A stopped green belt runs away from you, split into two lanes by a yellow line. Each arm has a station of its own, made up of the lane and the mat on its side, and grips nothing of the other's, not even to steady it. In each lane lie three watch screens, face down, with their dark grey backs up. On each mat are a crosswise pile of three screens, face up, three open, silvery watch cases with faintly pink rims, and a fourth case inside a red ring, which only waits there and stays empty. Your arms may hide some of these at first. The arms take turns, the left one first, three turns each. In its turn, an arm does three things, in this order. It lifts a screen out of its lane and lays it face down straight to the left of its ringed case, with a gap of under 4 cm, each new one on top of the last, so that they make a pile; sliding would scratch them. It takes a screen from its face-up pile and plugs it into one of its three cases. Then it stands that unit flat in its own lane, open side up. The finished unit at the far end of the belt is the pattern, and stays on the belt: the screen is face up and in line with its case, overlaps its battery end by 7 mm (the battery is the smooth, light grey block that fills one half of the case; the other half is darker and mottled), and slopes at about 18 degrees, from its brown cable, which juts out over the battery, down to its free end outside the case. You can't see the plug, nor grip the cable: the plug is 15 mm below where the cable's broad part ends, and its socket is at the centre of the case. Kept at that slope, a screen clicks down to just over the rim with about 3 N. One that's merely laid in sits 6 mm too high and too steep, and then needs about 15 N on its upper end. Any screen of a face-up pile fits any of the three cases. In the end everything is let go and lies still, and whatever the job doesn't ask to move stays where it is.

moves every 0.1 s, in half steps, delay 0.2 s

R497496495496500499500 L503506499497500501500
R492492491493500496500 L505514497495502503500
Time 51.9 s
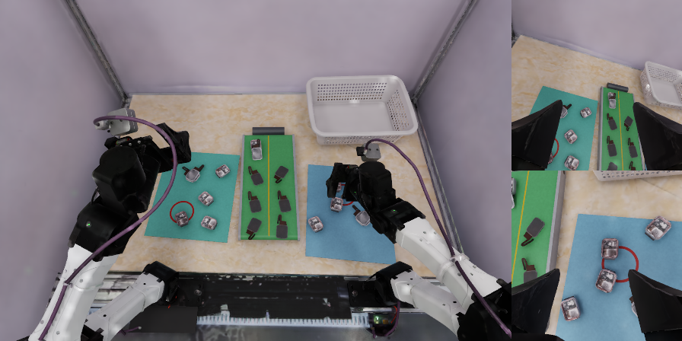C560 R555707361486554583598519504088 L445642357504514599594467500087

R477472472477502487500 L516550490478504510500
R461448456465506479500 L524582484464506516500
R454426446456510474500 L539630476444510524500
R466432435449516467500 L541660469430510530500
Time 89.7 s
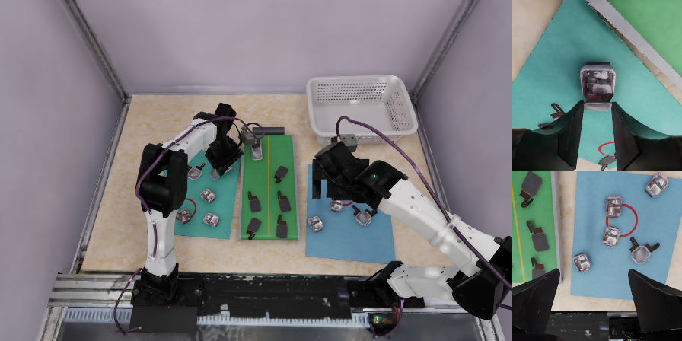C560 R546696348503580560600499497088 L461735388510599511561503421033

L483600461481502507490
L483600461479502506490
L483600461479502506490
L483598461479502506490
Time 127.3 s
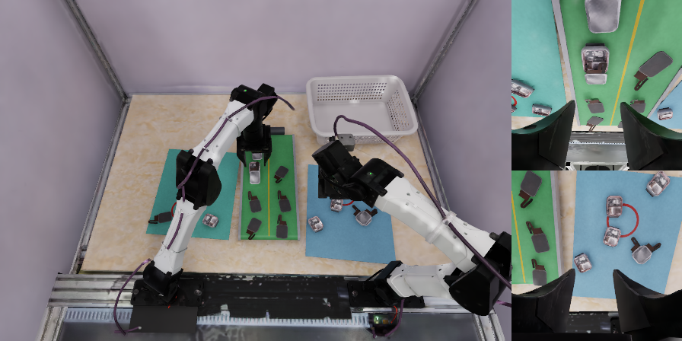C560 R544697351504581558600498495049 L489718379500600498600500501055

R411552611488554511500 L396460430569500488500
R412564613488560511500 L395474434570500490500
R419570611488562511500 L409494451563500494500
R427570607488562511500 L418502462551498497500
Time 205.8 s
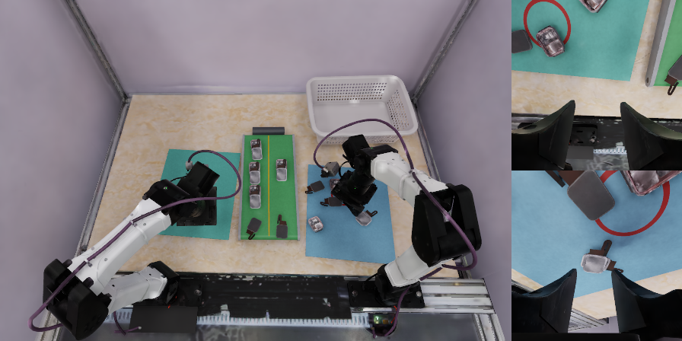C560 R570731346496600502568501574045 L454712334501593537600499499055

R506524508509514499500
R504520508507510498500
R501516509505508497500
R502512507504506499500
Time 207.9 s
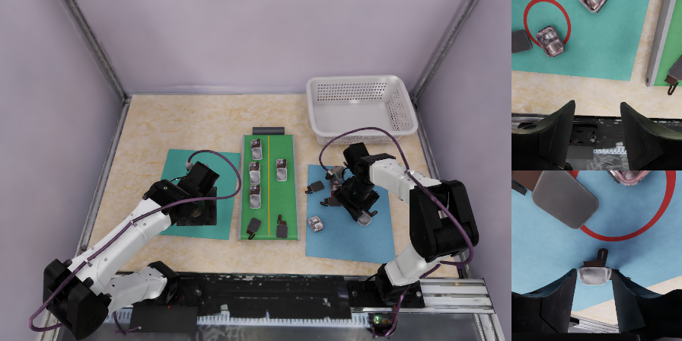C560 R572738346499600503575499566045 L454712334501593537600499499055

R501496503
R501496504
R501496504
R501496504
R499496504
R499496504
R499496504
R499496504
hold
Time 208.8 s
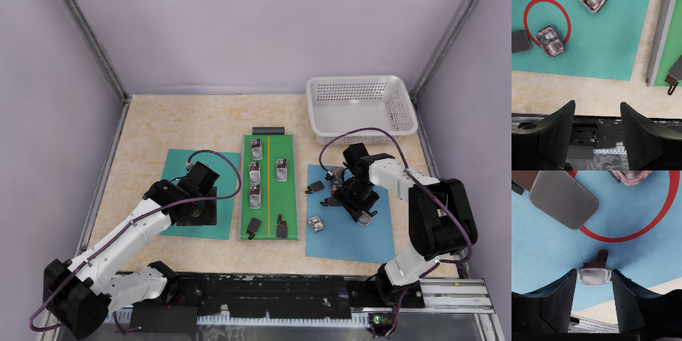C560 R572738346499600502575499566045 L454712334501593537600499499055

hold
hold
hold
R501500496498498499490
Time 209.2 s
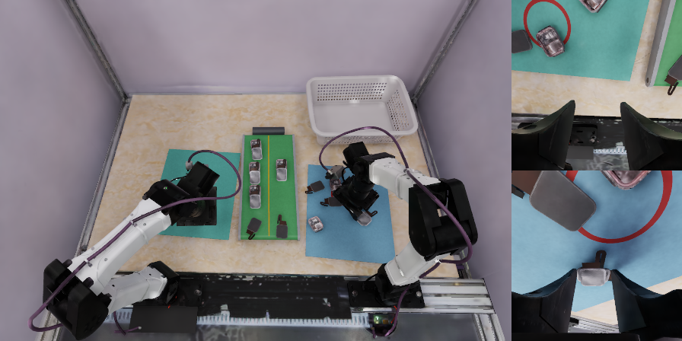C560 R572738347499600503575498566045 L454712334501593537600499499055

R499500496498498499490
R499502496498498499492
hold
hold
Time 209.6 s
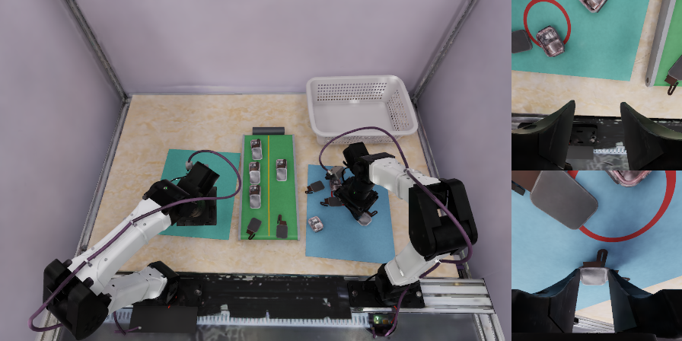C560 R572738346499600502575499566036 L454712334501593537600499499055

R499504497
R499504497
R499504497
R501504498
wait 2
R501492498500500500510
R501484498500500500510
R501464498500500500508
R500442500
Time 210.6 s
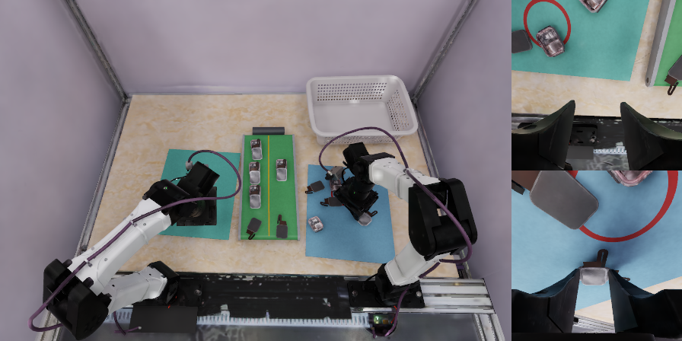C560 R572738346500600502575499567041 L454712334501593537600499499055

R496430505503498503500
R494424506505494504500
R478442510507476511500
R464458514509458518500
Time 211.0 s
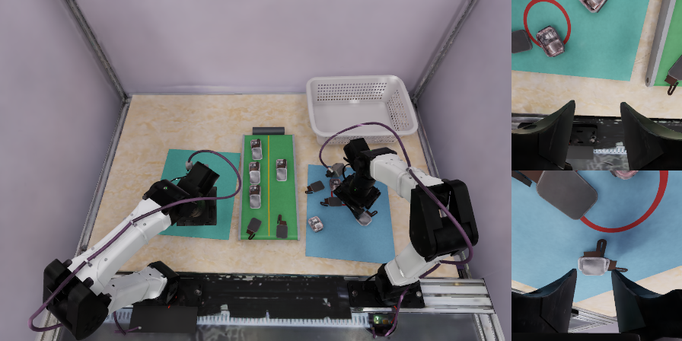C560 R572733347500600501574499567045 L454712334501593537600499499055

R440474525514430528500
R417478537520410538500
R404482552524398545500
R399484561528394551500
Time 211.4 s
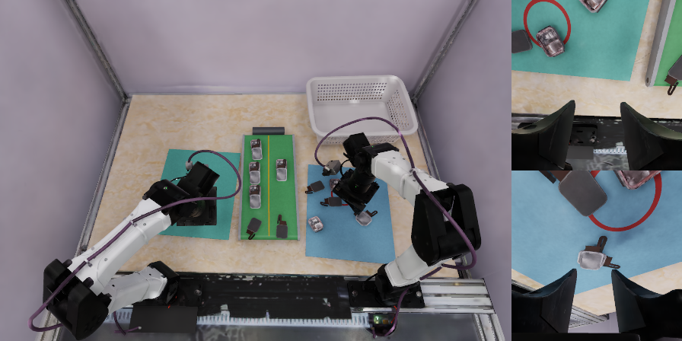C560 R569729348495600502560501580045 L454712334501593537600499499055

R410496560527408546500
R420510548523422541500
R439522533516446530500
R453526523512466523500
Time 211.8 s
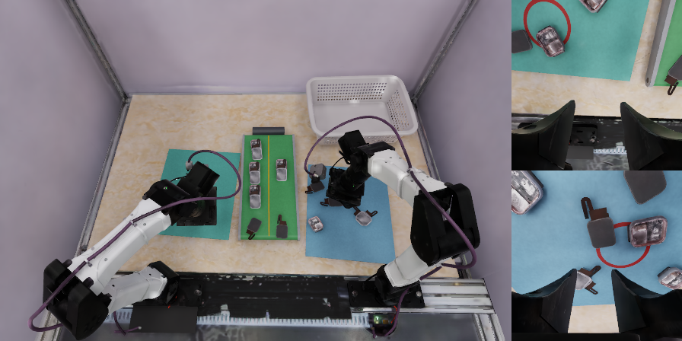C560 R559728354476597504519501598045 L454712334501593537600499499055

R465526512507480517500
R472530504504488514500
R475526499501492511500
R476522497501494511500
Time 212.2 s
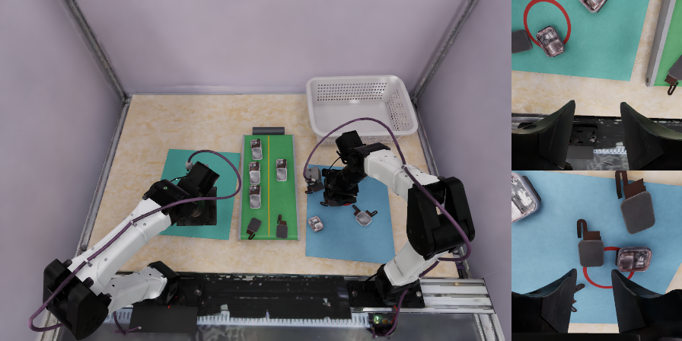C560 R556733358469595504502497600045 L454712334501593537600499499055

R478512497501496511500
R478508495501496511500
R478506495499498510500
R479506493499498510500
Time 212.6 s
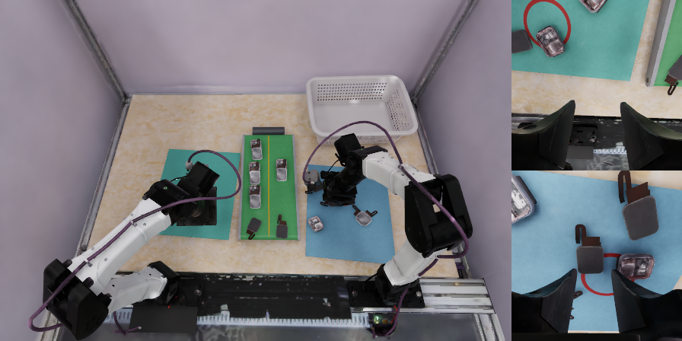C560 R555735358468595504501496600045 L454712334501593537600499499055

R480504492497498510500
R480504492497498510500
R483504493497498510500
R489502495498498506500
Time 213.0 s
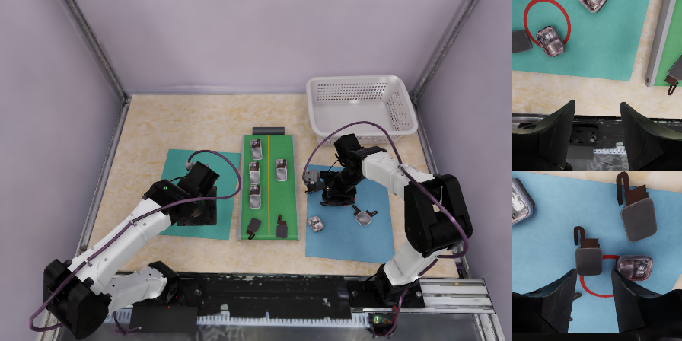C560 R554735358467594504501496600045 L454712334501593537600499499055

R495502496
hold
hold
hold
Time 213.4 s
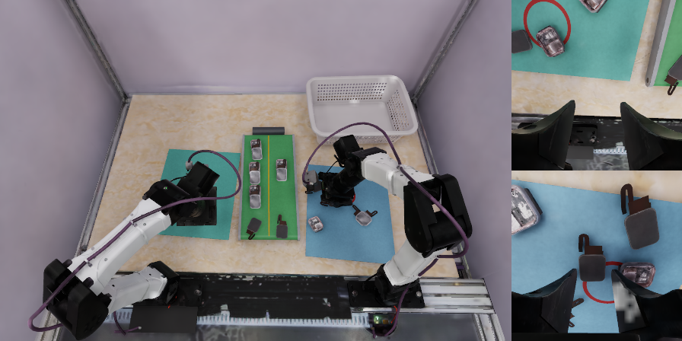C560 R553735357464593503500497600045 L454712334501593537600499499055

hold
R498504499
R496508499496498499500
R497514497
R499516496494500498500
R500508500
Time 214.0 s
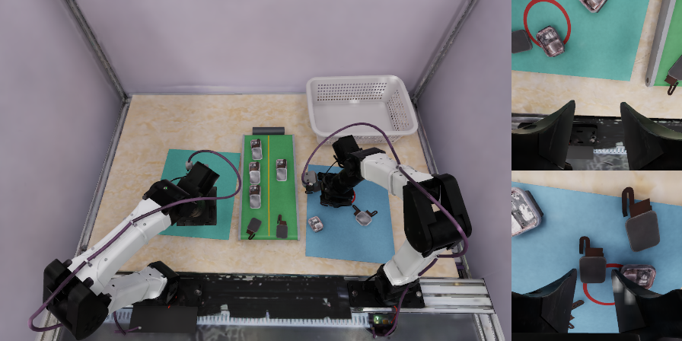C560 R552736357464593502499498600045 L454712334501593537600499499055

hold
hold
hold
R500502500498500499482
R500502500498500499482
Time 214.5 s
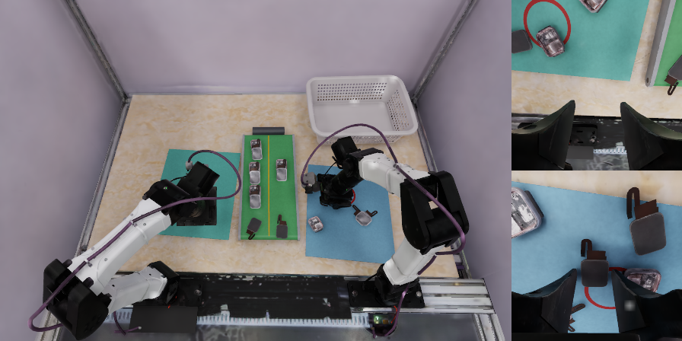C560 R552738357465594501499499600045 L454712334501593537600499499055

R499502502500500500486
R499500502498500499494
R502490501498500499494
R502480501498500499495
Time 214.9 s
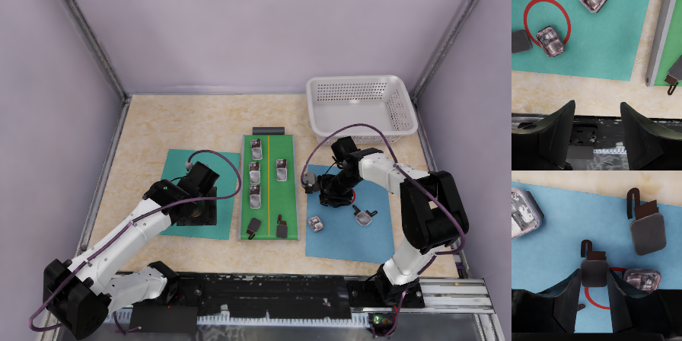C560 R552738356465594500499499600033 L454712334501593537600499499055

R501456503500500500505
R501432504
R495412509502498501500
R492400512504494501500
R475412526504478501500
R461430536504464501500
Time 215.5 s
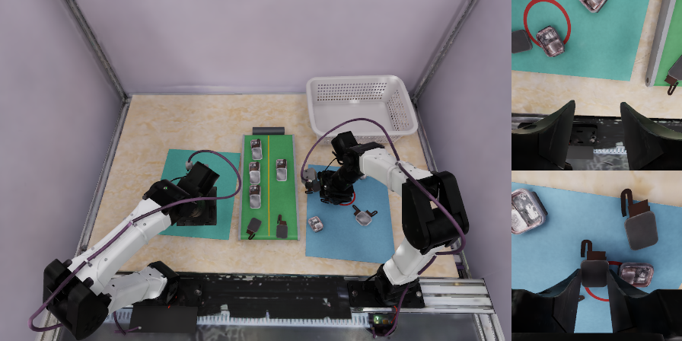C560 R551731358465594499499500600033 L454712334501593537600499499055

R447470548502448501500
R444512552498440499500
R460536536497450497500
R472538523498460499500
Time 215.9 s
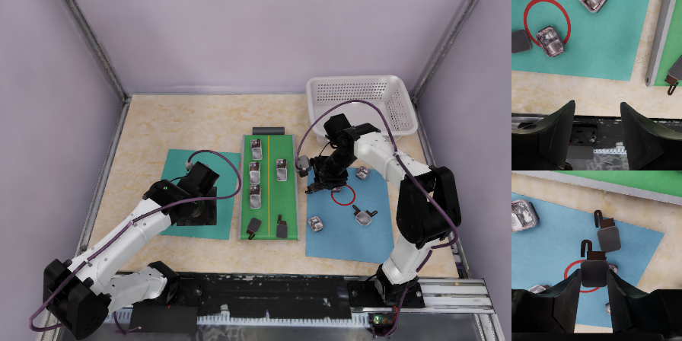C560 R543725367464593495479497598033 L454712334501593537600499499055

R488524511502476501500
R495514511506486502500
R496508513506492502500
R497510510506496502500
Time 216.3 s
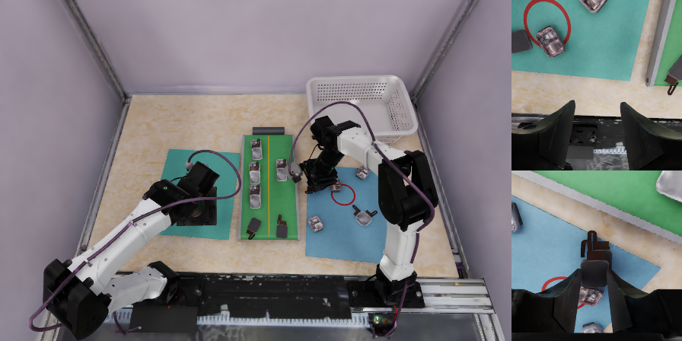C560 R541732369467593487465501594033 L454712334501593537600499499055

R499510504
R500508500
hold
hold
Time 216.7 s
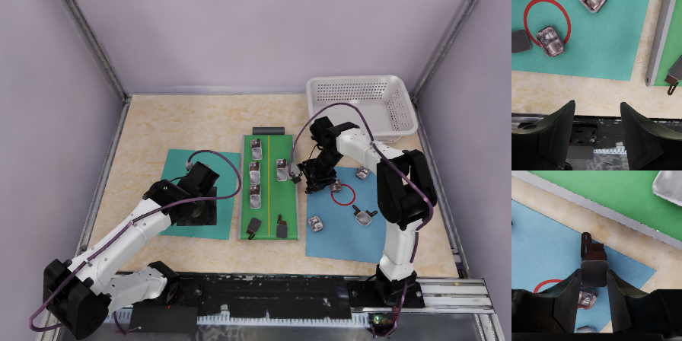C560 R540734370466593489464498593033 L454712334501593537600499499055

hold
R503500497
R503500497
hold
hold
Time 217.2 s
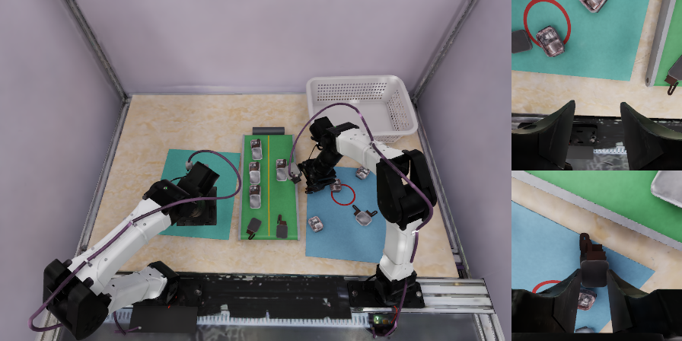C560 R540734370466593489464498593033 L454712334501593537600499499055

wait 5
R501504498
R499512496496500499500
R499516497
R499516497
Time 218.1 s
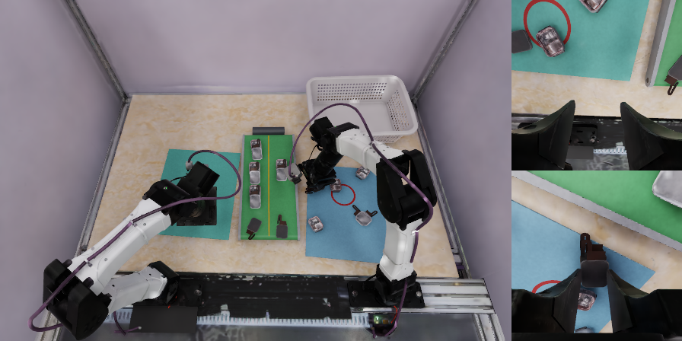C560 R540734370466593489463498593033 L454712334501593537600499499055

R498512499
R497508501
R496504505
R496504505
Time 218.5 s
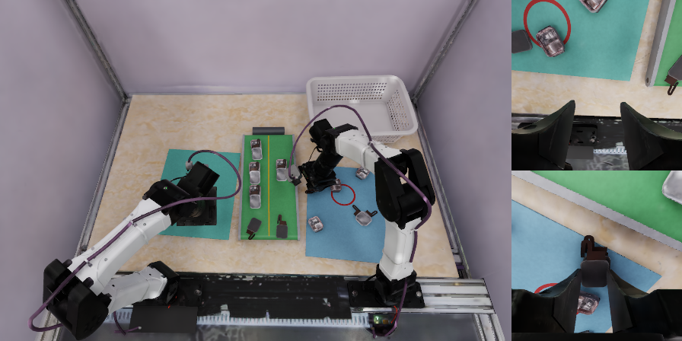C560 R540736369467593487463500593033 L454712334501593537600499499055

R496504505
R496504505
R496502505
R496502505
R497500503
R497498503
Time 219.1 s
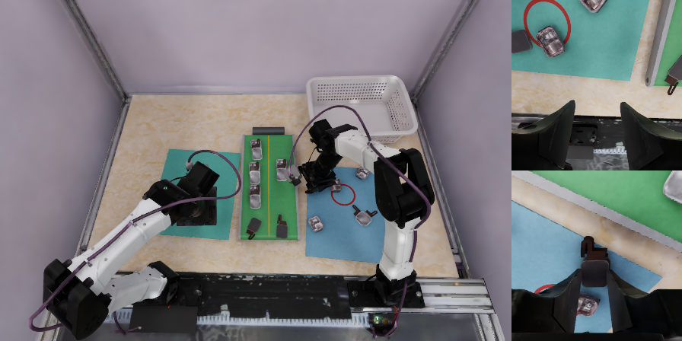C560 R540736369467593487463500593033 L454712334501593537600499499055

hold
hold
hold
R500498500500500500515
R500498500500500500515
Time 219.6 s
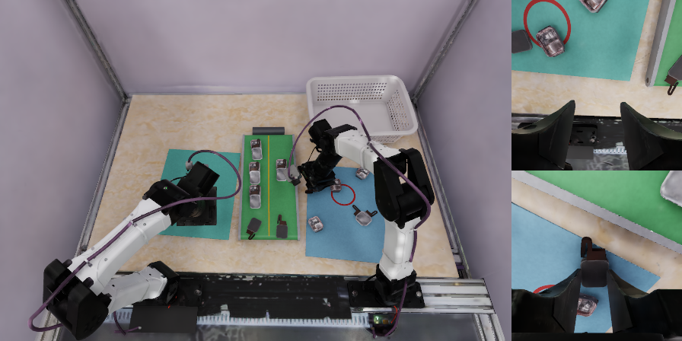C560 R540736370467593487463499593033 L454712334501593537600499499055

R500498500500500500513
hold
hold
hold
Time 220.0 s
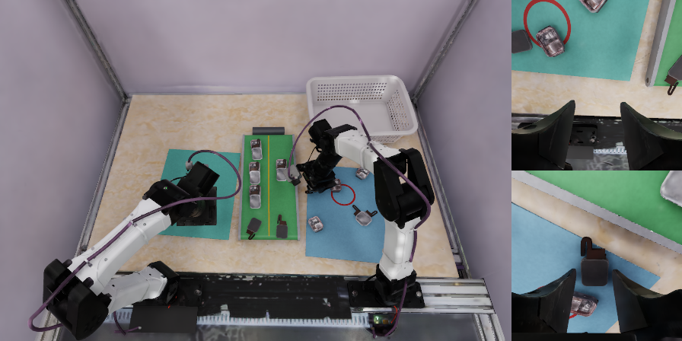C560 R540736370467593487463499593047 L454712334501593537600499499055

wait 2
R500490500
R500480500
R500462500
R499442502
R502434501500504500500
R506432495501506498500
R526448477498528493500
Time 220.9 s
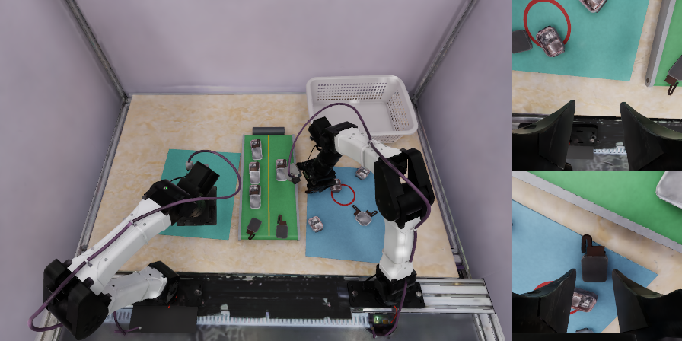C560 R540734370467593487463500593047 L454712334501593537600499499055

R545456464500548487500
R573464447500578479500
R597476438501600471500
R612484443501616465500
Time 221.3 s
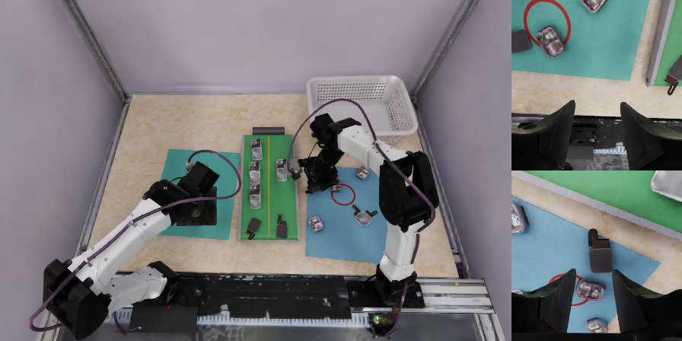C560 R542728365468594488477505597047 L454712334501593537600499499055

R620488450504626461500
R623496455504628461500
R622502452504628461500
R602510461504608466500
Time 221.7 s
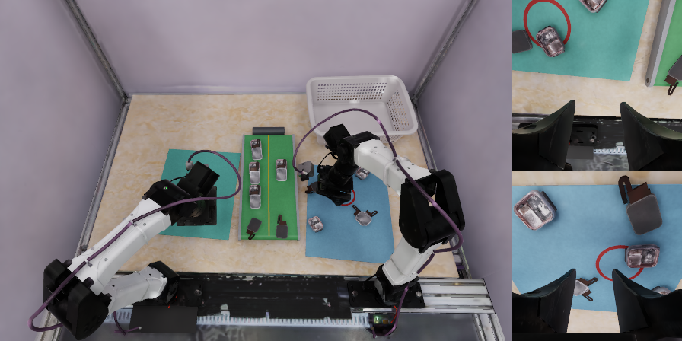C560 R555727354479598496521509597047 L454712334501593537600499499055

R587518470505590470500
R559526487509562478500
R540530498509540484500
R529526509512524487500
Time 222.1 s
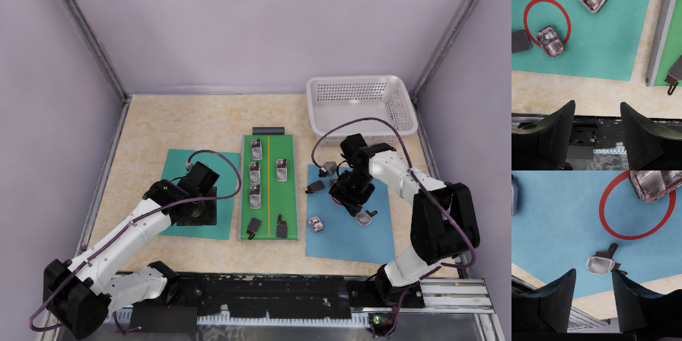C560 R567730346493600500565505576047 L454712334501593537600499499055

R522522515513516492500
R522518517511512491500
R521516515509510492500
R521512513507508492500
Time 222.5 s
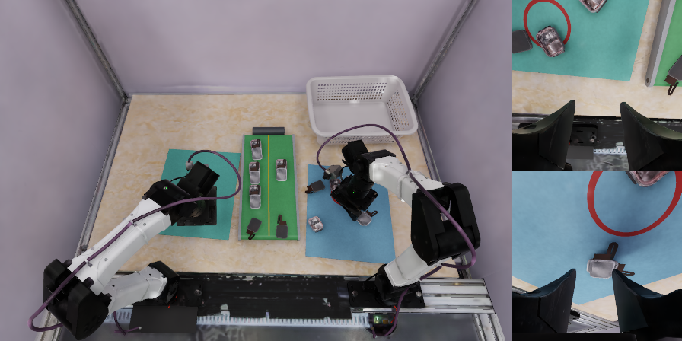C560 R569734345496600501572502569047 L454712334501593537600499499055

R522512509505508491500
R524510505503508490500
R524508505505508491500
R522506503503508490500
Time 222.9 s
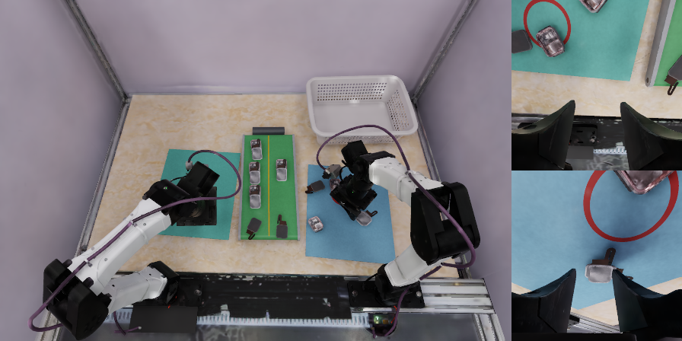C560 R569735346495600503573501569047 L454712334501593537600499499055

R522506503502508492500
R520502504502506492500
R513502504504504495500
R506502502
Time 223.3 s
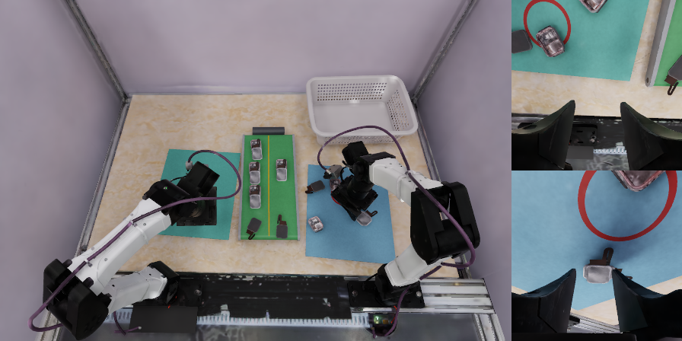C560 R570736346497600504574500567047 L454712334501593537600499499055

hold
hold
R497496501
hold
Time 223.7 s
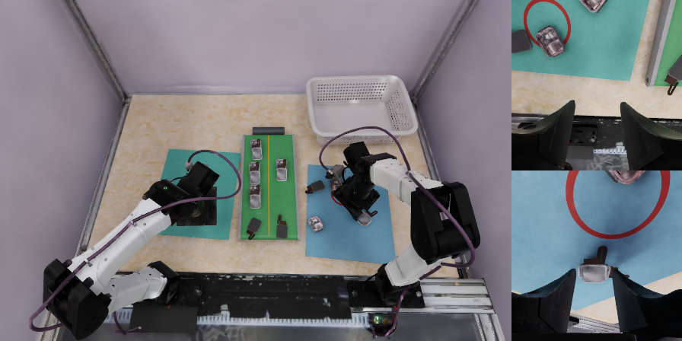C560 R572736347499600505575497566047 L454712334501593537600499499055

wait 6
R500500500497498501500
R502502501
R503506499496498499500
R503510499494500498500
R503508499
R503508499
R503508499
R502506501
R503506499
R502506501
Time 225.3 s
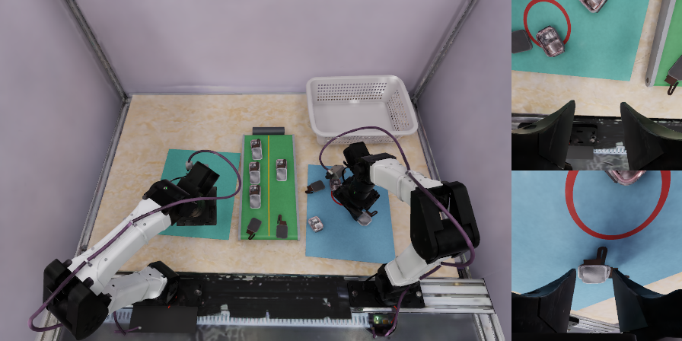C560 R572737347499600504575497566047 L454712334501593537600499499055

hold
R501498504
R501496504
R501496503
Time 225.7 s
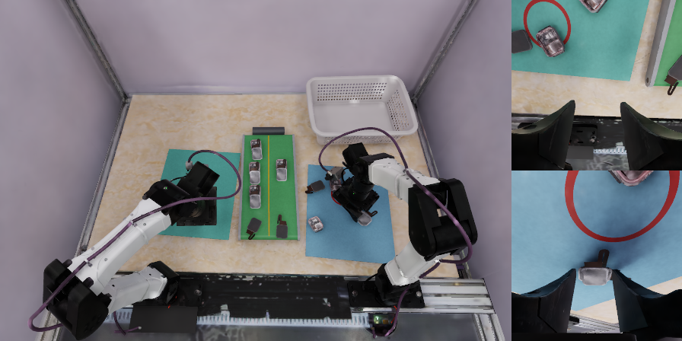C560 R572738346500600502575499566047 L454712334501593537600499499055

hold
hold
hold
hold
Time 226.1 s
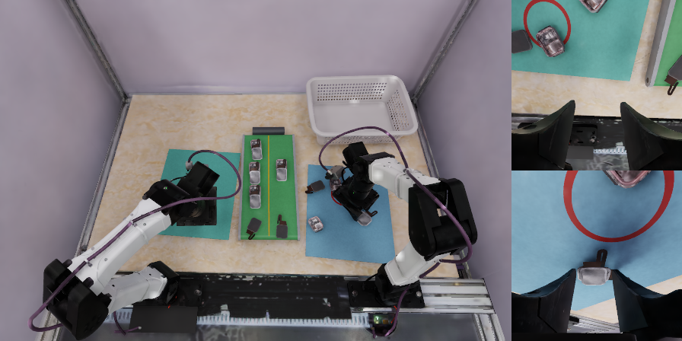C560 R572737347500600503575498566047 L454712334501593537600499499055

R501500498500498500490
R501500496500498500490
R501500496500498500492
hold
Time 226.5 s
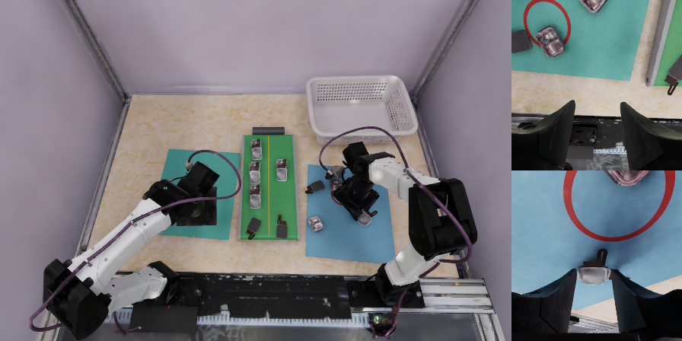C560 R572737346500600502575498566042 L454712334501593537600499499055

R501502496
R502504494498500499500
R502504494
R501504496
R502504494
R501504496
R501504496
R499504496
R499504496
R499504496
R499504496
R499504496
R501502496
R501502496
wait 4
R498500499
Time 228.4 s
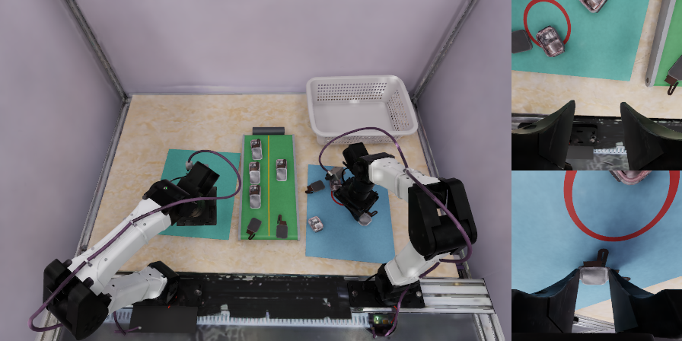C560 R572738346500600502575499566038 L454712334501593537600499499055

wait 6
R500500500499500502480
R500500500499500502480
R500500500500500500485
R500500500500500500486
R500490500500500500486
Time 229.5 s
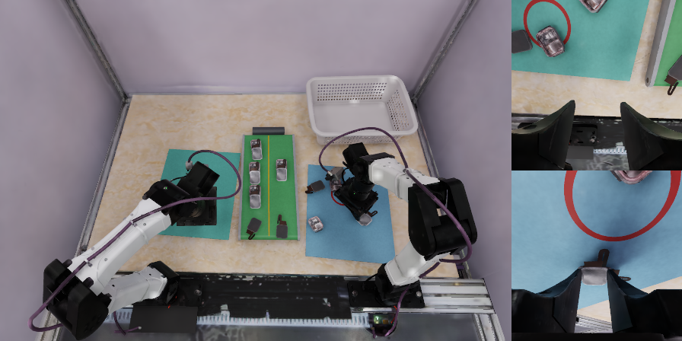C560 R572738346500600501575499566033 L454712334501593537600499499055

R500478500
R500454500
R499430504
R489414509508502502490
R481406509513504506490
R445426489521514513490
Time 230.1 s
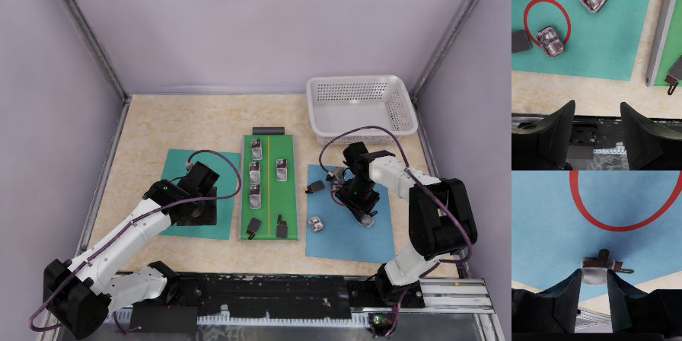C560 R573735344501600498575501566033 L454712334501593537600499499055

R410446472528524519490
R363464455537534528490
R338480447543546536490
R345492460543550536490
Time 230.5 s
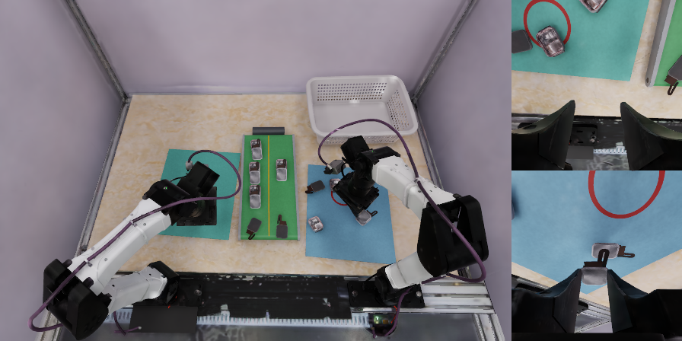C560 R566725342498600508577497563033 L454712334501593537600499499055

R362498480541552536490
R408506505533546529490
R442512519526538523490
R466510529520526517490
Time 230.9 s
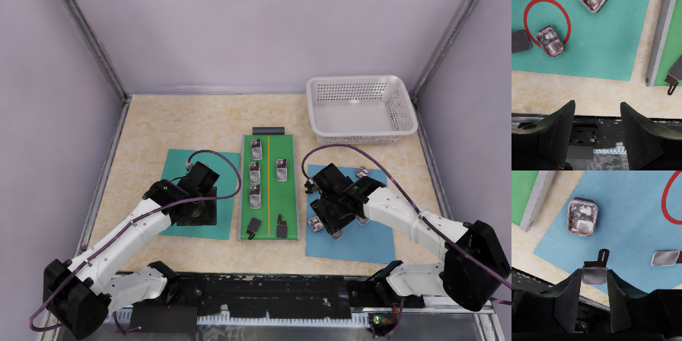C560 R545725331487597523585499553033 L454712334501593537600499499055

R473506532519518514490
R476502530515510511490
R480504525514506509490
R483500522512504508490
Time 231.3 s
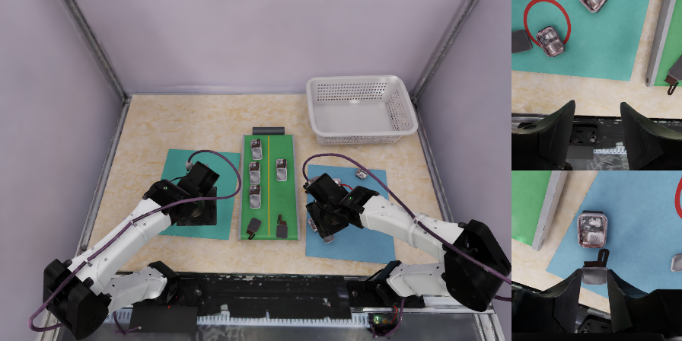C560 R542729331486595529590500543033 L454712334501593537600499499055

R484498518510504507490
R486496519511502505490
R484494518509502505490
R486494517509502505490
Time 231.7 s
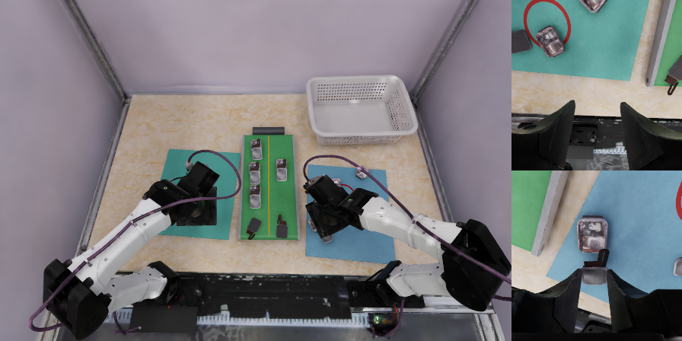C560 R541730332485594531591501542033 L454712334501593537600499499055

R486494517509502505490
R487492515509502505490
R491494510507502504490
R494496506
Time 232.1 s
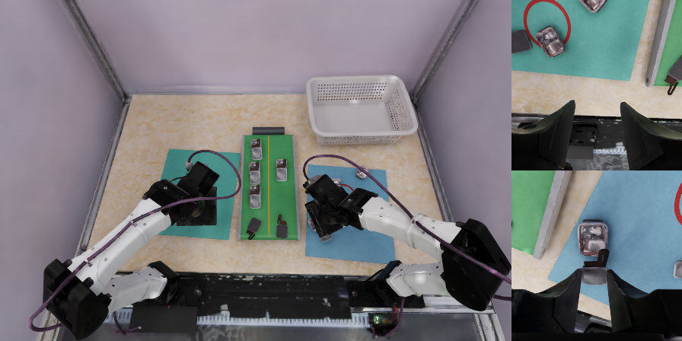C560 R540730333485593533591501541033 L454712334501593537600499499055

R497496503
hold
hold
hold
